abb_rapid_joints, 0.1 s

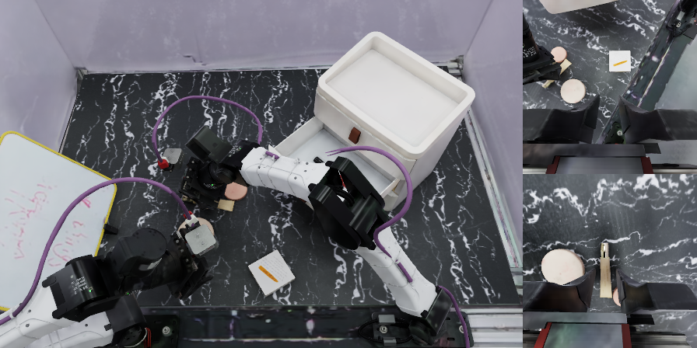R joints 53 136 110 -30 -16 -20, 312 168 28, 12 59 -80, 98 -20 -1, 43. L joints -60 25 31 -42 1 0, 97 135 139, 40 -70 -59, -87 -49 0, 39. Camera -180 0 950, 51 2 -86, 0 -100 -3
T_ROB_R: MoveAbsJ [53.5,135.6,109.6,-29.5,-15.6,-19.5], vmax, fine, tool0;
T_ROB_R: g_MoveTo 43.1;
T_ROB_L: MoveAbsJ [-59.5,24.9,30.9,-41.9,0.7,0.1], vmax, fine, tool0;
T_ROB_L: g_MoveTo 39.3;

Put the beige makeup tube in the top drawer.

T_ROB_R: MoveAbsJ [53.8,136.7,108.2,-26.8,-15.4,-19.6], vmax, fine, tool0;
T_ROB_R: g_MoveTo 44.0;
T_ROB_L: g_MoveTo 39.8;
